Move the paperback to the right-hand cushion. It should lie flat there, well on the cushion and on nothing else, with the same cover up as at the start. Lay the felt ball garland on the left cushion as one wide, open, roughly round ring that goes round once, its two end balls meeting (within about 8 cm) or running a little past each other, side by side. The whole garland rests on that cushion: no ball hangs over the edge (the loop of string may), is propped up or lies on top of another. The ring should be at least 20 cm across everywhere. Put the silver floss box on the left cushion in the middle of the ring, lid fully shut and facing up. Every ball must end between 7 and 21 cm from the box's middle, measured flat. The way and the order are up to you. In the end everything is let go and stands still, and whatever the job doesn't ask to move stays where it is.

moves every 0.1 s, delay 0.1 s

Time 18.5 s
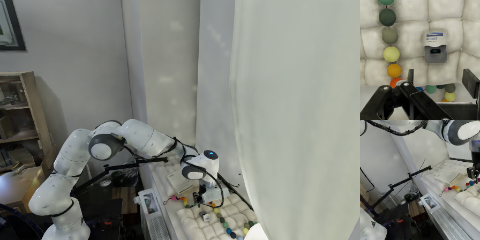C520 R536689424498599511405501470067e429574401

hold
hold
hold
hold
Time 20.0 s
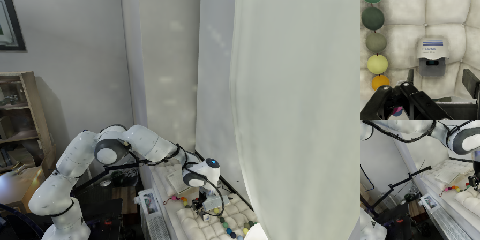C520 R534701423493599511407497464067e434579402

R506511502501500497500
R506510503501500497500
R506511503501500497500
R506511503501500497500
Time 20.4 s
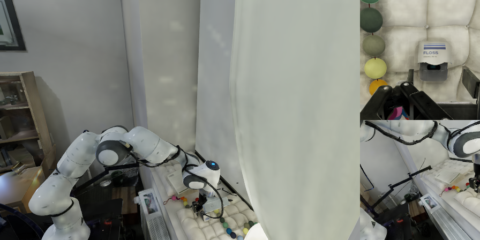C520 R534704423492599511407497464067e435581402

R505508503501501497500
R505505504501501497500
R505502504501501497500
R505501504501501497460
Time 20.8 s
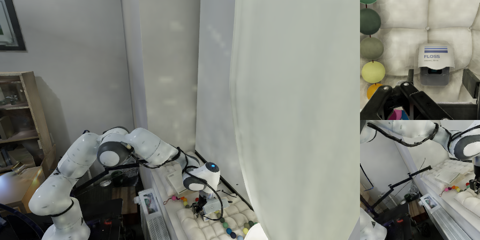C520 R534706423492599511407497464067e435582402

R505501504501501497460
R504501503501501497460
R501501502501501498460
R499501500501501499460
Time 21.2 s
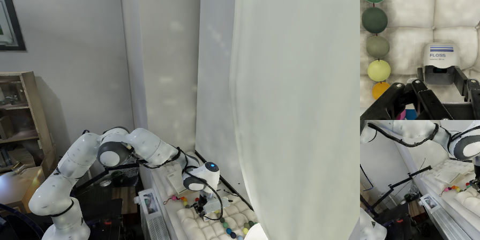C520 R536706424495599511407499464042e436582402

R497501500500501500460
R496501499500501501460
R496501499500500501460
R496501499
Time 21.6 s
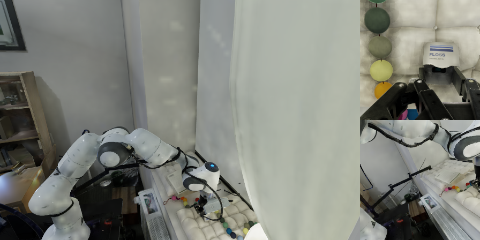C520 R537706424496599512407500464040e436582402

R496501499
R496501500
R496501500
R496501500
R497501500
R497500500
R497500500
R497500500
R497500500
R497500500
R498501500
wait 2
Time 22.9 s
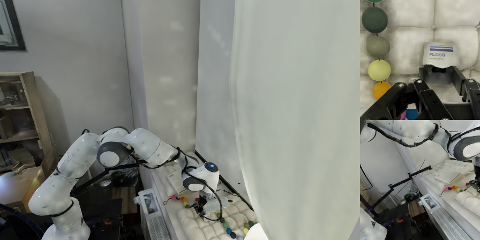C520 R536706424496599512407500464040e435581401

hold
R499489500
R499477500
R498463509
R500449517
R500440535500502498490
R499437548499503497490
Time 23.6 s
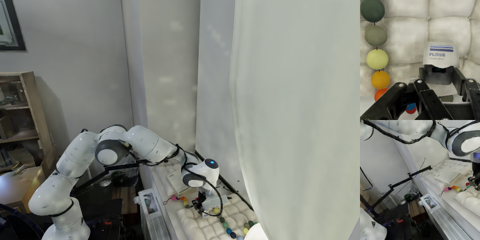C520 R534700427493599512407498464040e433579402

R497449553499506497490
R497462552498509498490
R497473547498511498490
R501482532498509498490
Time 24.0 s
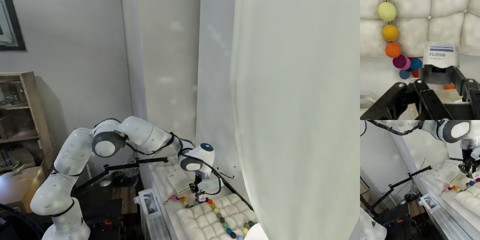C520 R531687443494599513405498470040e428573406

R502486531498511498490
R504487533499513497490
R504487539499515497490
R506487533499512496490
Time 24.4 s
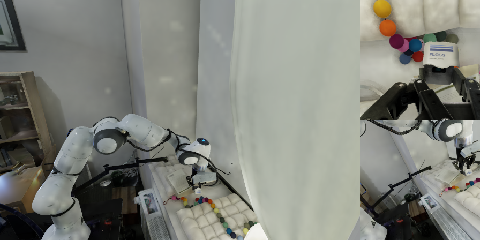C520 R527686454494599513402496480040e426573410

R508487536499512495490
R510488539499514495490
R510488543499516495490
R513489535499513495490
